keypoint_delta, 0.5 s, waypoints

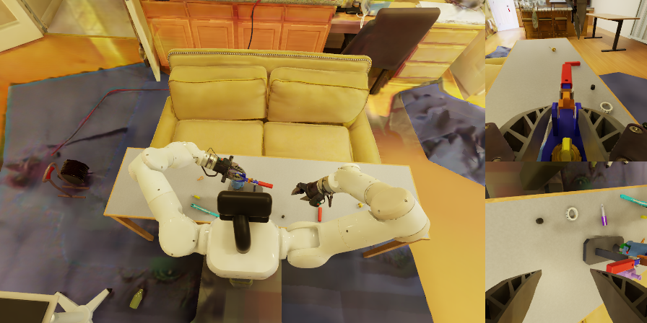R 265 1105 434, -49 87 9, -84 -50 23, 51. L -1 1129 544, 89 37 -26, -28 1 -96, 26. Camera 1500, 0 87 49, 100 0 0

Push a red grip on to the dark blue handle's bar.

R500500500504502499496498501 L500499500496501486504501513
